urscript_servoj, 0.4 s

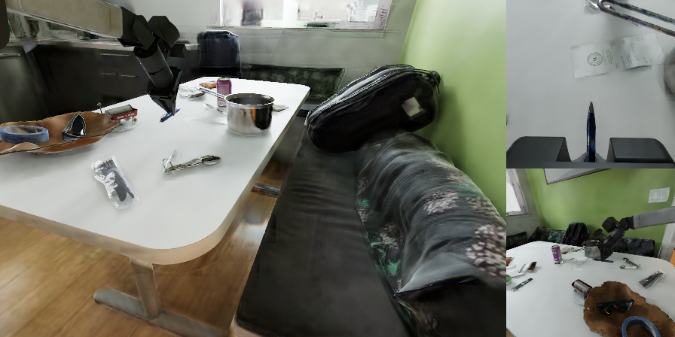R joints 11 144 131 -39 -14 -15, 587 143 83, 54 36 -76, 52 -85 -3, 8. Camera 190 -508 299, 68 55 -48, 65 -76 4
servoj([0.1887, 2.5174, 2.2947, -0.6791, -0.2485, -0.2636])
rq_move(227)

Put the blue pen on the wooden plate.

servoj([0.2581, 2.3538, 2.1411, -0.7307, -0.3729, -0.3556])
rq_move(255)
